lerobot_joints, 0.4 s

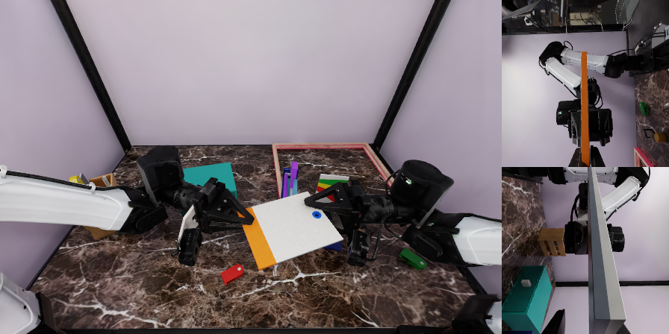R joints 38 70 23 46 -56 -90, 180 -111 244, 1 100 0, 2 0 100, 32. L joints -47 95 46 47 69 92, 148 12 249, -43 -90 0, 0 0 -100, 5. Camera -89 1 581, 76 1 -65, 0 -100 -1
{"right_j1.pos": 37.9, "right_j2.pos": 69.9, "right_j3.pos": 23.3, "right_j4.pos": 46.1, "right_j5.pos": -56.3, "right_j6.pos": -89.5, "right_grip.pos": 35, "left_j1.pos": -47.1, "left_j2.pos": 94.5, "left_j3.pos": 46.2, "left_j4.pos": 47.0, "left_j5.pos": 68.6, "left_j6.pos": 91.7, "left_grip.pos": 5}

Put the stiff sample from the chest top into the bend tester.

{"right_j1.pos": 37.9, "right_j2.pos": 69.9, "right_j3.pos": 23.6, "right_j4.pos": 46.4, "right_j5.pos": -56.1, "right_j6.pos": -89.5, "right_grip.pos": 35, "left_j1.pos": -47.1, "left_j2.pos": 94.5, "left_j3.pos": 46.2, "left_j4.pos": 47.0, "left_j5.pos": 68.6, "left_j6.pos": 91.7, "left_grip.pos": 0}
